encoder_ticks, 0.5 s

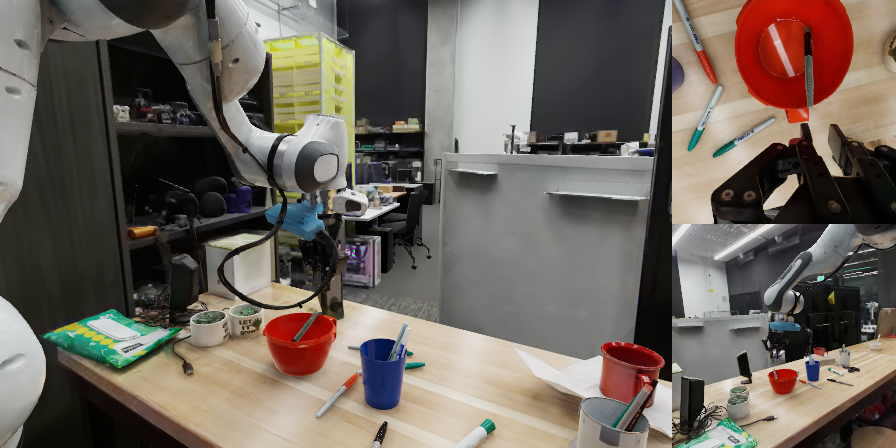R joints 0 13 5 -115 6 136 17, 617 78 153, 9 10 -99, 26 96 12, 24. Camera -50 -390 437, 83 53 -19, 54 -84 0
2053,2199,2109,736,2115,3593,2237,24

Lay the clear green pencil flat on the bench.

2005,2186,2160,575,2355,3790,1939,24
